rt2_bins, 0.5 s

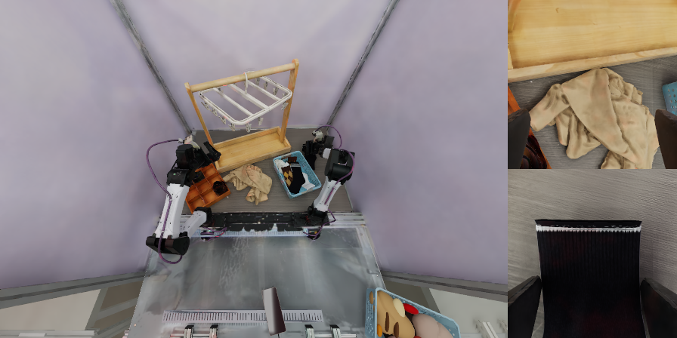R 497 -377 48, 78 26 -58, 28 -96 -5, 72. L 272 245 298, 86 -18 -49, 9 -88 48, 88. Camera -188 4 950, 50 2 -86, -1 -100 -3

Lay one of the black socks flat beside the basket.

0 126 127 129 140 90 125 62 128 128 128 128 128 128 0
